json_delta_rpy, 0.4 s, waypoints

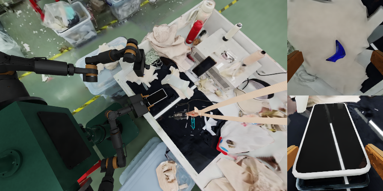R 482 -65 484, 86 -18 -48, -20 -98 0, 70. L 574 128 527, 13 -12 -98, -71 -70 0, 72. Camera 368 -141 1228, 14 17 -98, 79 -62 0

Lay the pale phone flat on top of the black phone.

{"right": {"position": {"x": 1.0, "y": 1.5, "z": -6.4}, "rotation": {"roll": 0.1, "pitch": 0.0, "yaw": -0.1}, "grip": 0.39}, "left": {"position": {"x": 0.0, "y": 0.1, "z": 0.0}, "grip": 1.00}}
